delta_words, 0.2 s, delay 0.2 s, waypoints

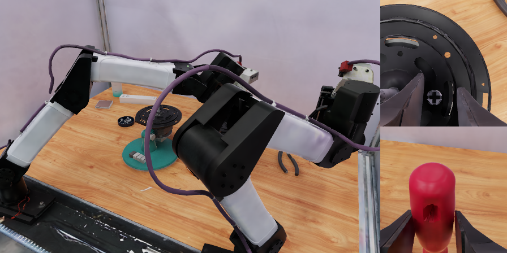R 339 334 624, 25 2 97, 97 3 -25, 28. L 146 428 734, 63 55 54, 65 1 -76, 25. Camera 585, 0 52 85, 100 -1 0

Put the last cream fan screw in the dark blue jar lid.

R up 1 tipaway 0 close 28 L away 6 tipaway 1 tipright 1 open 1
